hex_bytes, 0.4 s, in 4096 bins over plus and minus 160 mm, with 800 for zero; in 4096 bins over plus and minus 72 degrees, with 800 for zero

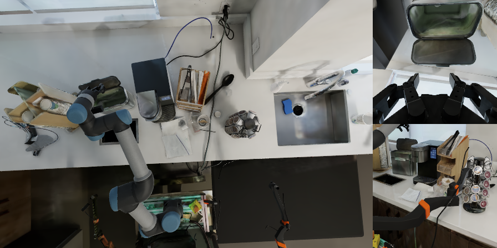R -490 1054 259, -11 79 60, -97 5 -25, 62. Camera 1470, 0 100 6, 100 0 0

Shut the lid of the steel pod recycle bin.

6FF8A5D3078C71E7F3444
